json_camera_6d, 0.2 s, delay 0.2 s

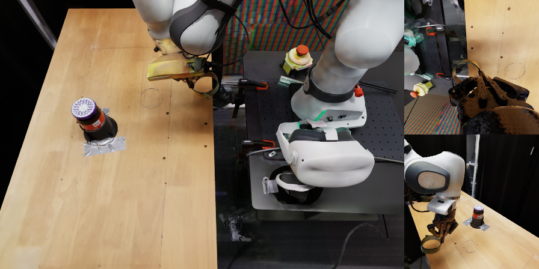R -32 -152 768, 22 44 87, -97 6 22, 4. Camera 729, 0 -45 -89
{"arm": {"position": [-0.032, -0.152, 0.768], "rotation": [-0.045, 0.895, -0.444, -0.975, 0.058, 0.216], "gripper": 0.004}}

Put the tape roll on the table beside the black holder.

{"arm": {"position": [-0.172, -0.178, 0.775], "rotation": [-0.065, 0.889, -0.454, -0.981, 0.027, 0.193], "gripper": 0.000}}
